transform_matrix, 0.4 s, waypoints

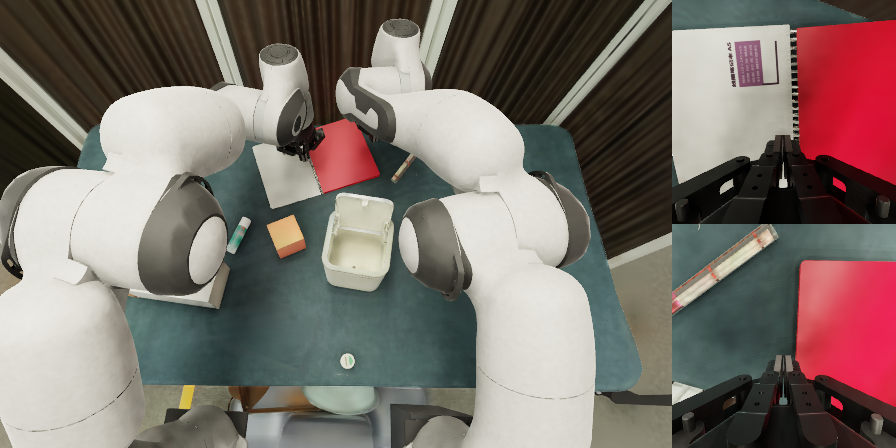R 745 -99 53, 0 6 -100, -38 93 5, 1. L 672 88 56, 1 -5 -100, 32 -94 5, 2. Camera 137 -22 863, 39 2 -92, 4 -100 0
right matrix: -0.927 -0.376 -0.004 0.745 -0.375 0.925 0.056 -0.099 -0.017 0.053 -0.998 0.053; gripper: 0.001
left matrix: 0.946 0.324 0.011 0.672 0.324 -0.945 -0.049 0.088 -0.005 0.050 -0.999 0.056; gripper: 0.002

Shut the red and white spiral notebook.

right matrix: -0.934 -0.356 -0.022 0.747 -0.357 0.933 0.050 -0.097 0.003 0.054 -0.999 0.038; gripper: 0.000
left matrix: 0.936 0.353 0.011 0.678 0.353 -0.934 -0.048 0.086 -0.007 0.049 -0.999 0.039; gripper: 0.000
